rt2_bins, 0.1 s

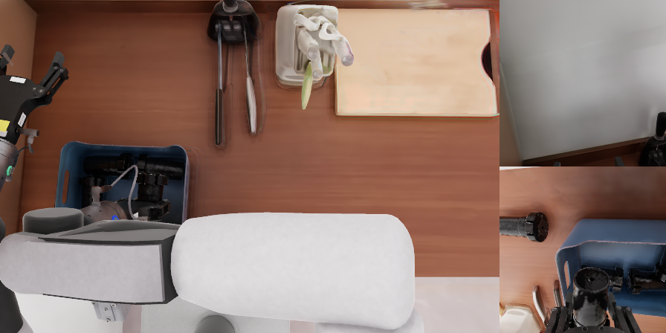R 365 61 153, 26 -16 -95, 10 99 -14, 42. L 571 207 288, 96 -16 -23, -17 -99 0, 70. Camera 320 -111 849, 16 0 -99, 0 -100 0

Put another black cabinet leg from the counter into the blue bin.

0 129 128 121 124 127 125 255 128 128 128 128 128 128 0
